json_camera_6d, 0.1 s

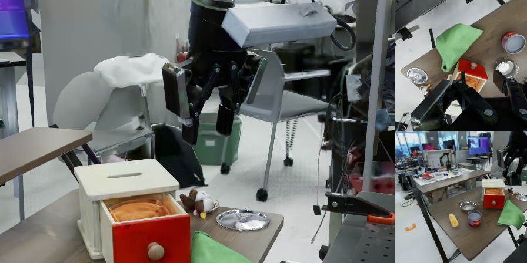R 11 0 736, -11 89 44, -77 20 -60, 52. Camera 427, 0 -97 -25
{"arm": {"position": [0.011, 0.000, 0.736], "rotation": [0.626, 0.406, -0.666, -0.772, 0.202, -0.603], "gripper": 0.052}}

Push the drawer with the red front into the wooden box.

{"arm": {"position": [-0.017, 0.025, 0.755], "rotation": [0.505, 0.489, -0.711, -0.853, 0.157, -0.497], "gripper": 0.052}}
